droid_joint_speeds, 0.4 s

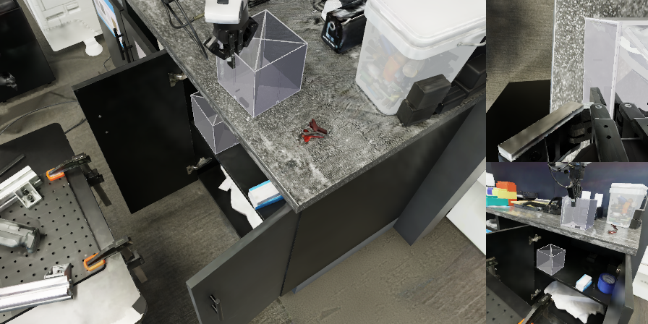R joints 19 39 -17 -78 12 119 82, 740 80 124, 4 1 -100, 99 14 4, 4. Camera 405 -570 808, 27 48 -83, 88 -48 0

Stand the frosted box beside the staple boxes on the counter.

[0.01, 0.00, 0.00, 0.00, -0.01, 0.00, 0.01, 0.74]
